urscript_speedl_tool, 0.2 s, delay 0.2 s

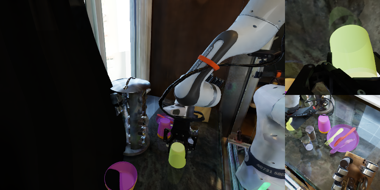R 159 474 451, -13 92 -37, 89 -5 -45, 66. Camera 532, 1 40 92, 100 -1 0

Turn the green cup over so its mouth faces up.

speedl(in_tool([-0.086, 0.118, 0.025, -0.86, 1.03, -0.44]), a=5)
rq_move(174)
